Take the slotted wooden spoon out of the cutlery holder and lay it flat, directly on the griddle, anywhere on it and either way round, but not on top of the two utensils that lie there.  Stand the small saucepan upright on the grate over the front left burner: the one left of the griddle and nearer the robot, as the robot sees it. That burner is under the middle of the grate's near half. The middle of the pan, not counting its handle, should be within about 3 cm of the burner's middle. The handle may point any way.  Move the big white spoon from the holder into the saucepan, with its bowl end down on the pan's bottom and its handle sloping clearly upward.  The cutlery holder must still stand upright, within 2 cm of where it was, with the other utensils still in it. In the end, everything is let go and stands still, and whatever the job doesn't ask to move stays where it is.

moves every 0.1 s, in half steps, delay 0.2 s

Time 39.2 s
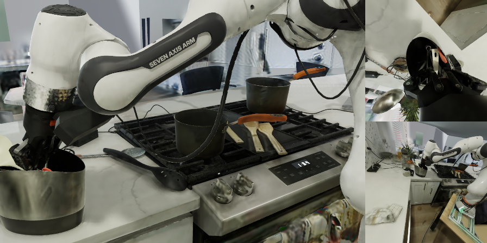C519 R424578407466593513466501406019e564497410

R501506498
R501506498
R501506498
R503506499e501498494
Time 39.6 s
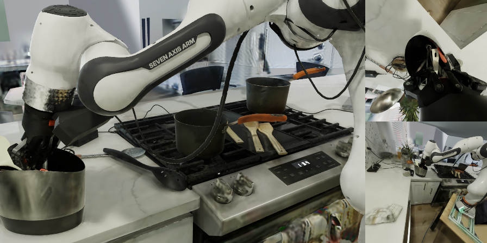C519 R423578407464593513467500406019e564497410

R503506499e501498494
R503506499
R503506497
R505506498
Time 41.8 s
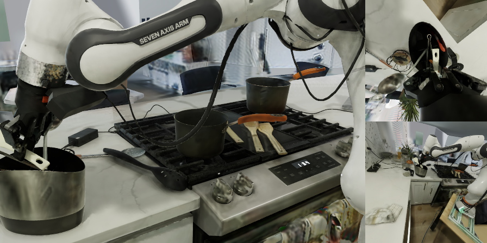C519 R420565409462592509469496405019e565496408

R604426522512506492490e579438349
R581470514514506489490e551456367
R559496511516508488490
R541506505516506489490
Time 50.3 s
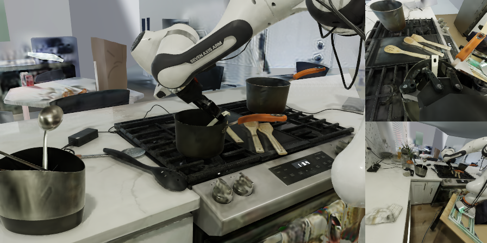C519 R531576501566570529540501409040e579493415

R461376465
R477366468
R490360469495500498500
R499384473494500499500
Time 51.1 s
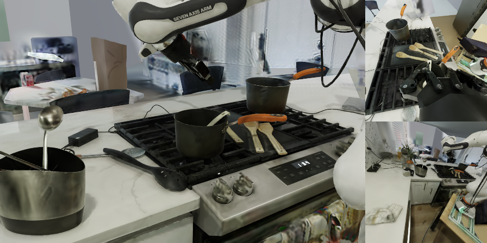C519 R522545494565570531540503408040e576491409

R505494494494500495500
R505494494494500495500
R504494495493500497500
R501496498
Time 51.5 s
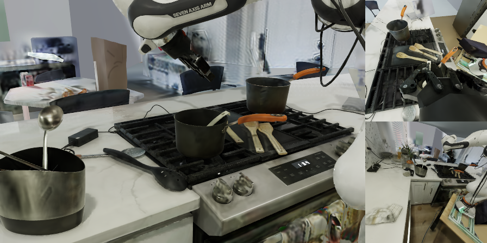C519 R522543494565570531540503408040e577491409

hold
hold
hold
hold
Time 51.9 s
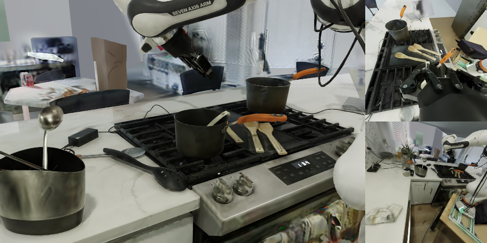C519 R523542493566570529540500408040e576491409

hold
hold
hold
hold
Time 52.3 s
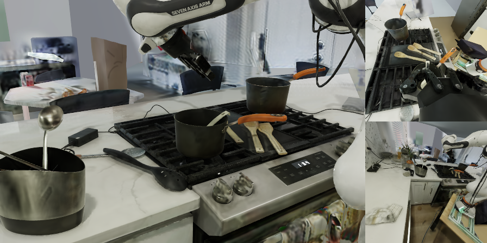C519 R523543493566570528540499408040e576492410

hold
hold
hold
hold
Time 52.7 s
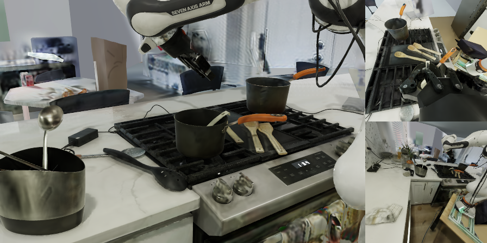C519 R523543493566570528540499408040e576492410

hold
hold
hold
hold
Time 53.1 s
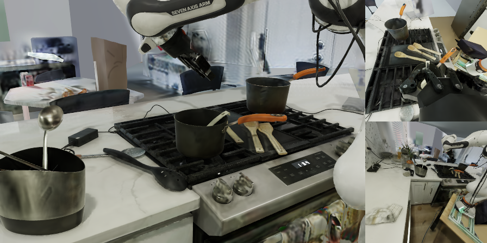C519 R523543493566570528540499408040e576492410

hold
hold
hold
hold
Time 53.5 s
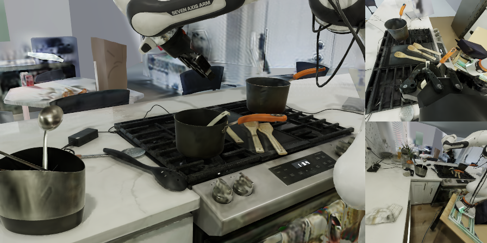C519 R523543493566570528540499408040e576492411

done
